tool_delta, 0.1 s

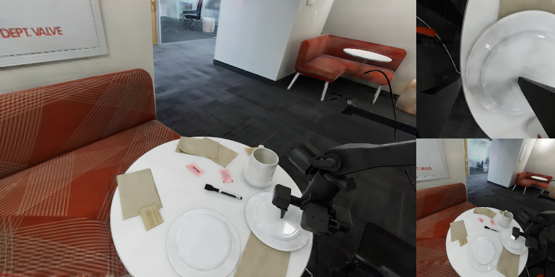R 312 494 314, -1 100 1, -93 -1 37, 86. Camera 522, 7 60 80, 99 -11 0

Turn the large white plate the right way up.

R501500505500500500500
